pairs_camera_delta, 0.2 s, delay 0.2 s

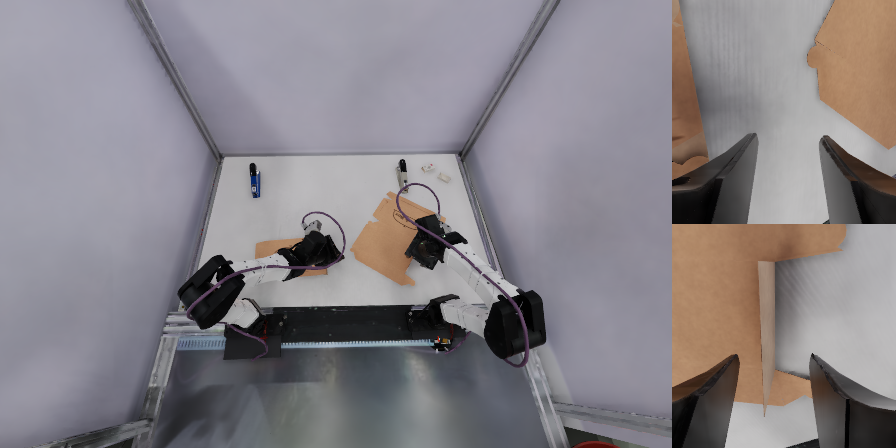R 289 125 949, 10 15 98, 84 52 -16, 52. L 0 122 964, 50 -12 86, 78 -35 -51, 44. Camera 951, 0 -49 -87

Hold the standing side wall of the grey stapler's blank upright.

R: position x=+6 y=-12 z=+16 rotation rx=+4.1 ry=+3.1 rz=-0.7 grip=+1 | L: position x=+29 y=-22 z=-17 rotation rx=+3.0 ry=+3.4 rz=-3.3 grip=+1
